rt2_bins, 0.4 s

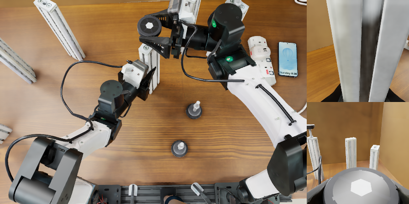R 389 50 374, 21 98 1, 98 -21 0, 57. L 381 50 177, 80 -57 -19, -58 -81 0, 30. Camera 28 32 911, 31 1 -95, -2 -100 -2

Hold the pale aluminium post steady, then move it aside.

0 128 121 128 126 128 39 137 128 128 128 128 128 128 217
